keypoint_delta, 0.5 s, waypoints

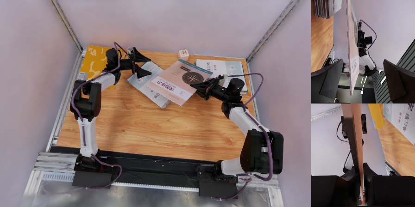R 200 705 412, -75 22 62, 2 95 -31, 6. L -22 707 528, 99 2 16, -2 -97 25, 77. Camera 921, 2 91 41, 100 -2 0

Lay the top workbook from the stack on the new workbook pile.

R493489503486492481486482486 L505516504501496497501503489
